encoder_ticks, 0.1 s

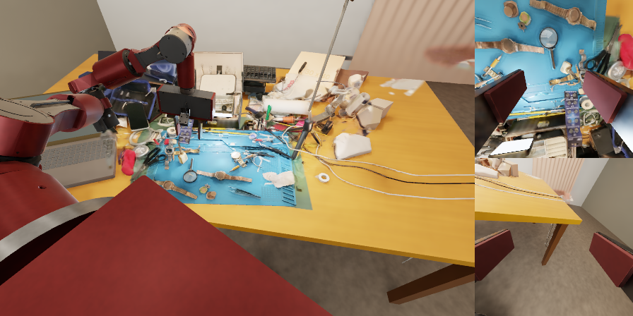R joints 74 -67 -79 -127 18 43 -8, 428 -425 89, 94 -1 -33, 9 -95 29, 92. L joints -133 -45 132 -119 -72 118 93, 430 491 153, -13 2 -99, -48 87 8, 66. Torso joints 502. Base. Head 37 49. Camera 81 35 656, 53 39 -75, 60 -80 0
2895,1291,1145,600,2248,2532,1957,92,534,1539,3555,693,1224,3390,3105,66,502,0,0,2048,2470,2602

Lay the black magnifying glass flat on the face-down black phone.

2895,1291,1145,600,2248,2532,1957,92,554,1547,3555,647,1234,3380,3065,65,502,0,0,2048,2470,2602
